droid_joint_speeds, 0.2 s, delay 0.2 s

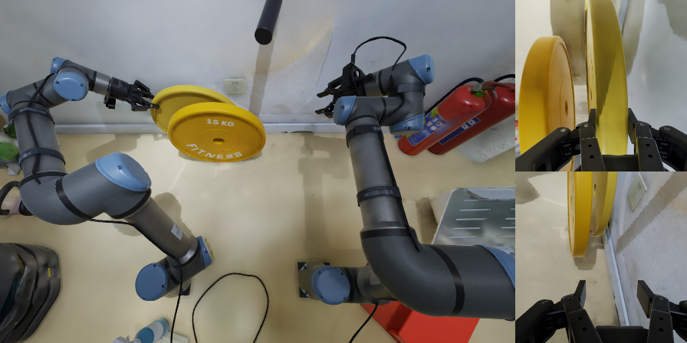R joints -91 -97 -86 -68 132 -82, 604 -278 428, 27 65 -71, 96 -13 24, 61. L joints -57 -118 -62 -110 48 -54, 691 386 332, 16 -70 -69, 99 12 10, 35. Camera 73 -65 1026, 40 1 -92, 1 -100 -1

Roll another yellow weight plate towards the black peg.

[0.00, 0.00, 0.00, 0.00, 0.00, 0.00, 0.31, 0.04, -0.06, 0.04, -0.13, -0.06, 0.10, 0.99]
